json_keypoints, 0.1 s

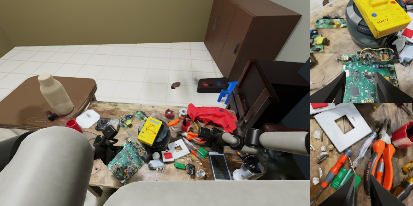R 441 -168 79, 33 50 -80, 94 -23 24, 19. L 396 221 146, 58 -53 -62, -71 -70 -7, 39. Base. Camera 66 59 746, 69 1 -72, 0 -100 -1
{"right": {"points": [402.2, -227.3, 175.9, 422.9, -163.2, 74.7, 459.9, -172.4, 84.0]}, "left": {"points": [326.3, 285.2, 219.6, 374.9, 200.7, 143.5, 417.3, 242.2, 147.8]}, "base": [0.0, 0.0, 0.000]}

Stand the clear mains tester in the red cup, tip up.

{"right": {"points": [403.8, -227.6, 176.5, 426.8, -158.2, 79.3, 460.2, -178.1, 80.9]}, "left": {"points": [326.4, 285.2, 219.7, 374.5, 200.5, 143.4, 417.5, 242.3, 147.8]}}
